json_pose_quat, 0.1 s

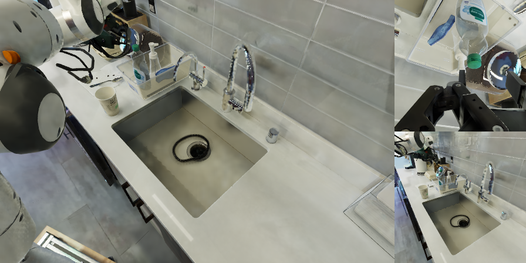R 726 260 309, 58 7 -81, -12 99 0, 55. Camera 71 -327 762, 58 24 -77, 39 -92 0
{"arm": {"position": [0.726, 0.260, 0.309], "rotation": [0.308, -0.058, 0.949, 0.020], "gripper": 0.055}}

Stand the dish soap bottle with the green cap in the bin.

{"done": true}
